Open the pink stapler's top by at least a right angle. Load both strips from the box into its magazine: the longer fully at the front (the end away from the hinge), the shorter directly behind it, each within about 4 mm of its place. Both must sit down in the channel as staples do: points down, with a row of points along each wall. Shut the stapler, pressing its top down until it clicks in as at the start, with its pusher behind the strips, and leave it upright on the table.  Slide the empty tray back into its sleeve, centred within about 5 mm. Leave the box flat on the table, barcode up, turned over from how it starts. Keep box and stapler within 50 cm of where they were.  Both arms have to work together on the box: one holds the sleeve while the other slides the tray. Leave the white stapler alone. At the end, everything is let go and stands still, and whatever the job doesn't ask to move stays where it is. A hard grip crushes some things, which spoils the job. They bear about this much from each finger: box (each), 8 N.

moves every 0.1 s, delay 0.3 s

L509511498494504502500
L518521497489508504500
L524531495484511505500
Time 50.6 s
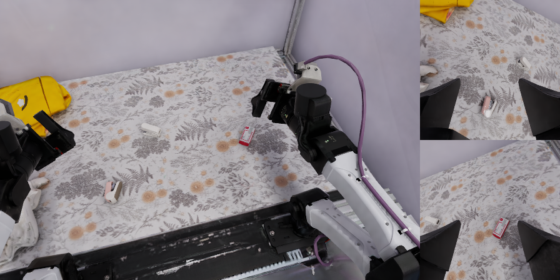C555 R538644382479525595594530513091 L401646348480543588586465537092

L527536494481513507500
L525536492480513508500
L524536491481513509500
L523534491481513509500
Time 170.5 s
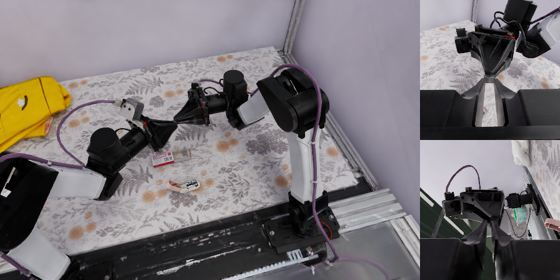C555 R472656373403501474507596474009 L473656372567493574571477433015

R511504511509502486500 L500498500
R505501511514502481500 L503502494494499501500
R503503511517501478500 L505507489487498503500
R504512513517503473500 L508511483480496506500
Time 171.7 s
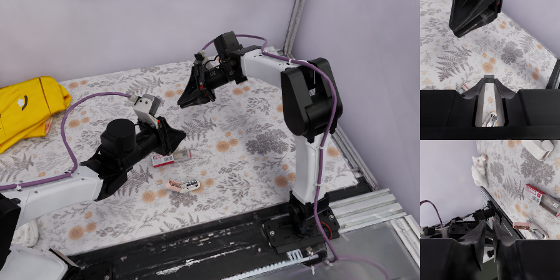C555 R475656387413548490548588508013 L480659363561525575578465448015

R506520515514503472500 L498528471467490510500
R507519515515503472505 L497531470467491511500
R507519515515503472505 L498535469466491512500
R507518516515503472505 L497538468465491512500
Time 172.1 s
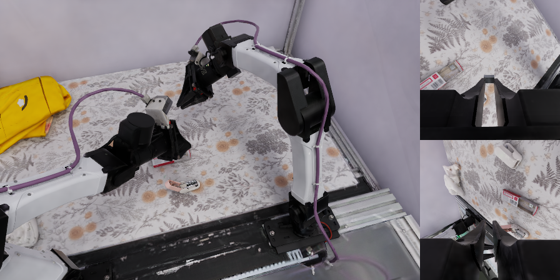C555 R474659391427568500567572519013 L483662357554548570584459463015

R508516516516503472500 L497537466465490512500
R509516518516504472500 L496534466465490512500
R510515518516504471500 L496532466466490512500
R510514519516504471500 L495531467466491512500
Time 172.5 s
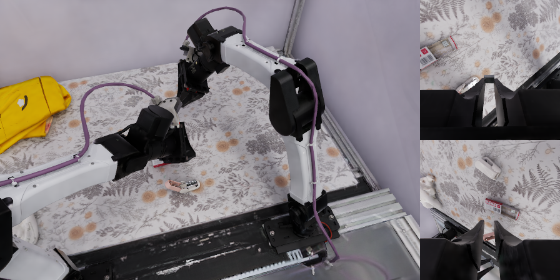C555 R473662395444582512581551528019 L486668352545568557589459479015

R510513519517504471500 L494531467466491512500
R512512518517504471505 L493532468465492511500
R513511519517505471505 L493533468465492511500
R514508515513504478500 L491532471466492510500
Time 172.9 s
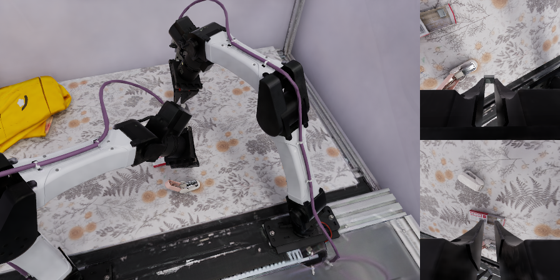C555 R472664400463589527590528533019 L488673347534584541593464497015

R515506510509504484500 L490528473469493510500
R516505506505503489500 L488523476472493509500
R513502504503502492500 L487515480479494507500
R511502503502502494500 L486511482481494506500
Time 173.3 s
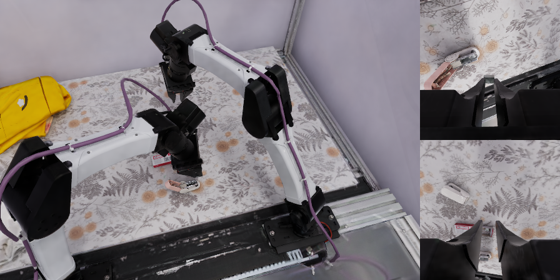C555 R472666403480590538594507534023 L489682343526594520596472509015

R509502503502502495500 L487510483482495505500
R507502503502502496500 L489511485482495505500
R504502502501501497500 L489514485481495506500
R503502501 L488514484481494506500
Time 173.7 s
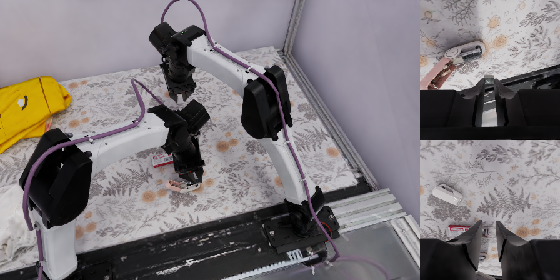C555 R474666404484590540594502533023 L489685342522597509596477515015

R501502500 L488510484483495505500
L488506484486495505500
L489502485489496504500
L490501486490496503500
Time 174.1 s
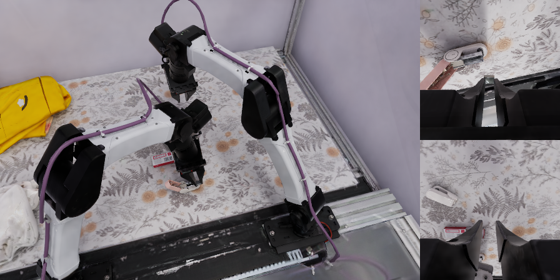C555 R476666405487590541595499532023 L489688342519598501596481519015

R498499500 L490501486490497503500
R498498500 L490502486491497503500
R499498500 L491502488492497503500
L492502490494498503500
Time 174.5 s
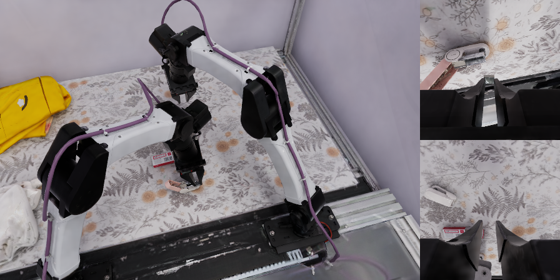C555 R476667405488590541595498532023 L489688341519598499596482520015

L494502493495499502500
L496502495497499502500
L498502498
hold
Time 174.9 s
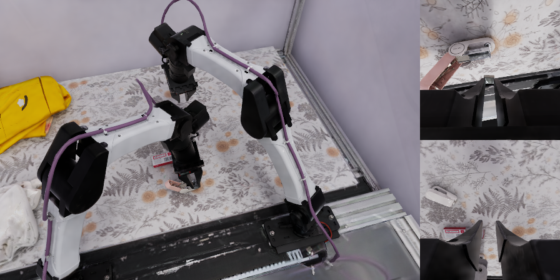C555 R476667405487590541595499532023 L487688339517598493596485523015

hold
hold
L499501507501498500500
L498503513501496500500
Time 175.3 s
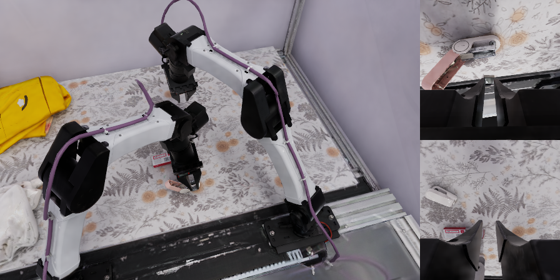C555 R476667405487590541595499532023 L486689338516598491596487524015

L497504517501495500500
L497505519501495499500
L498503515502496499500
L500502511502498499500
L502502509
L503502508
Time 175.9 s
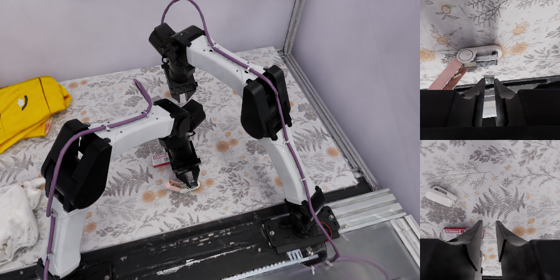C555 R476667405487590541595499532023 L484691342516598491595488530015

L502503507
L502503507
L502504507503500498500
L502506507503500499500
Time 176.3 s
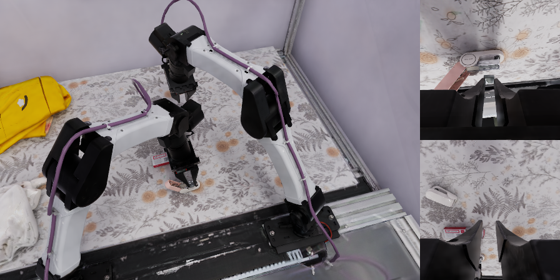C555 R476667405487590541595499532023 L484692342515598490595488530015

L501508506
L500508504
L500507503
L499506502
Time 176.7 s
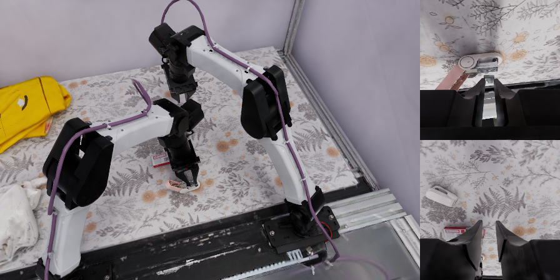C555 R475667405487590541595499532023 L484692343516598492594487530015

L498505502
L498505501
L498505501
L498505501
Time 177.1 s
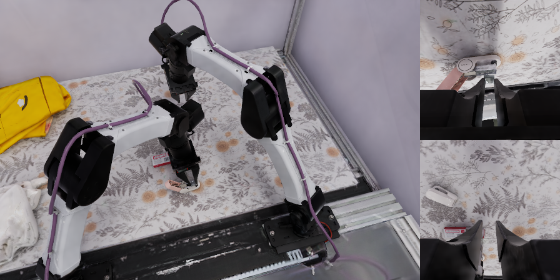C555 R475667405487590541595499532023 L485692344517598492594486530015

L498503501
L499502501
L499501501
hold
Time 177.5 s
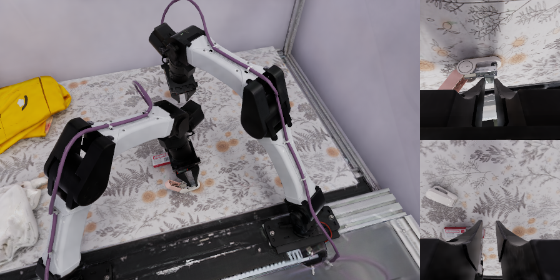C555 R475667405487590541595499532023 L485693344517598492594486530015

hold
L498501501500499500500
L497500503
L496500504
L496499504500498500500
L496500504
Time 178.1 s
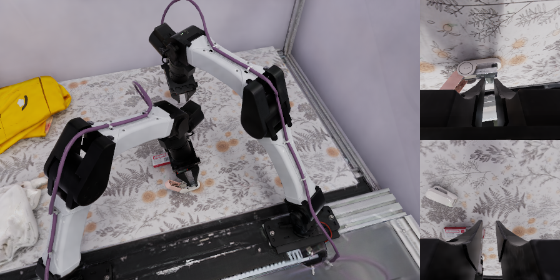C555 R476667405487590541595499532023 L484694344517598493594486530015

L497500503500498500500
L499501503500497500500
L500501503500496500500
L501502503500495500500
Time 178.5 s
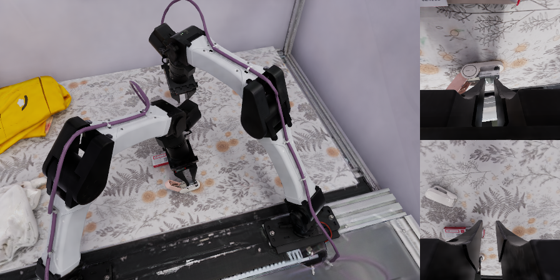C555 R476667405487590541595499532023 L483694345517598493594486532015

L501503503500495500500
L500503503502494502500
L500502503505494504500
L500501503510493507500
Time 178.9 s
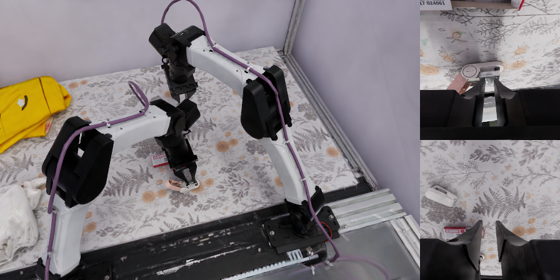C555 R476667405487590541595499532023 L483694346517598494593486535015

L500499504514493511500
L498497506518493514500
L498497506519493515500
L497497506515494511500
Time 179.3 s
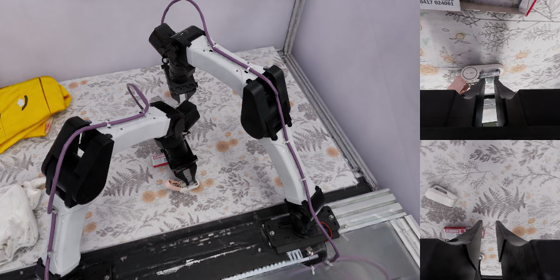C555 R476667405487590541595499532023 L483695346514599497590488541015

L497497506511496507500
L497498506508497504500
L499498504506498503500
L499498504505499503500
